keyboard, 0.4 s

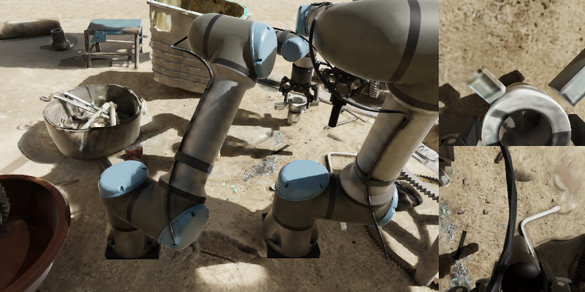R 392 532 925, 0 100 0, 87 0 -49, 40. L 315 677 1131, 1 100 0, 88 -1 -48, 87. Camera 764, 1 62 79, 100 -1 0

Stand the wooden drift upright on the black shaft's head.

R> x22 L> a4 r36 s3
